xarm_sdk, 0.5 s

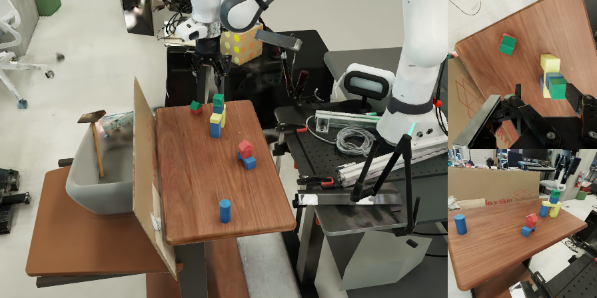R 594 -140 170, 0 -2 -100, -93 37 -1, 65. Camera 679 1067 913, -8 -76 -64, -99 11 0
arm.set_servo_cartesian([593.7, -140.2, 170.4, -179.3, -1.0, -111.5])
arm.set_gripper_position(629)

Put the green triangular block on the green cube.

arm.set_servo_cartesian([639.3, -212.1, 103.2, -179.6, -0.5, -132.8])
arm.set_gripper_position(632)
